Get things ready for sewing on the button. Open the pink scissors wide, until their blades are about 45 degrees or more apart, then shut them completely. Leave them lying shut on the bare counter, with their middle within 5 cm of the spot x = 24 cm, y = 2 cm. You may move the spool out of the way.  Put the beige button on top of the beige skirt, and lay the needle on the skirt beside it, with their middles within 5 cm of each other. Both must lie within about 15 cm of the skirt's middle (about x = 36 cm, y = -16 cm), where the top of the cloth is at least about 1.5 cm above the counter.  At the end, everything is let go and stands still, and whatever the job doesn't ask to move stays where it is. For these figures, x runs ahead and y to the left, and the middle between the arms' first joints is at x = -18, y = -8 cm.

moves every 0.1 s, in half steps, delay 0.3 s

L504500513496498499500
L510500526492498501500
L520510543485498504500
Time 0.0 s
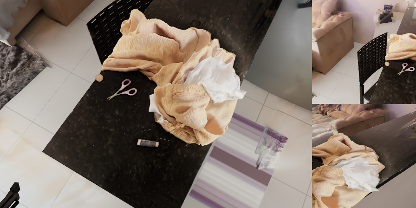C566 R584632295466561572591500542062e629623207 L428629270511558581599499487062e413617168

L524520558483498504500
L526524556483500504500
L524528554485500504500
L524536556487500504500
L526540556487500504500
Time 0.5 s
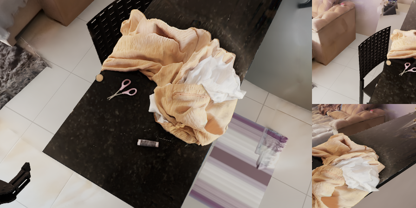C566 R584632295466561572591500542062e629623207 L432631282509566575600497491062e410603175

L520530539489502504500
L520530539489502504491
L521534552488498502491
L526538556486498502495
L518530541490500502500
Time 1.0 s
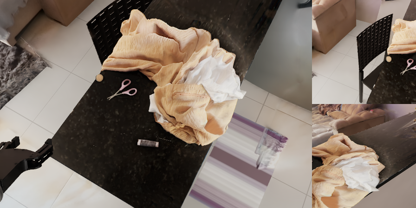C566 R584632295466561572591500542062e629623207 L437639294507572569600498493059e410585189

L518532541490500502494
L519536551490498502494
L524540558487500504500
L518532539490500502500
L518532539490498500493
